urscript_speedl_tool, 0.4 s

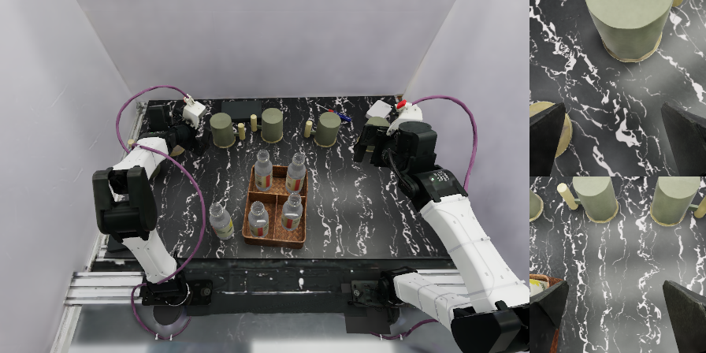R 296 595 439, -2 46 89, 100 9 -2, 90. L -242 745 592, 40 59 70, 82 11 -56, 90. Camera 853, -1 86 50, 100 1 0

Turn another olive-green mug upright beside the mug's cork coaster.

speedl(in_tool([0.000, 0.000, 0.000, 0.00, 0.00, 0.00]), a=5) # right
rq_move(2) # right
speedl(in_tool([0.009, 0.015, 0.034, 0.04, 0.24, -0.17]), a=5) # left
rq_move(0) # left
